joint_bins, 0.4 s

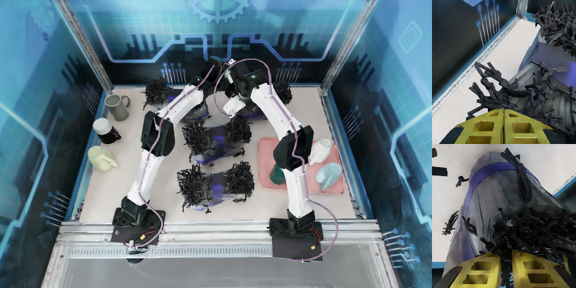R joints 31 126 132 -72 20 -106, 465 -93 202, 49 -9 -87, 66 69 30, 7. L joints -28 136 129 -24 23 13, 544 -65 208, 50 -72 -49, -82 -57 0, 0. Camera -197 -9 963, 50 3 -86, 7 -100 0

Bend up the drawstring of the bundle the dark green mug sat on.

128 128 128 128 127 126 7 128 128 128 128 128 128 0
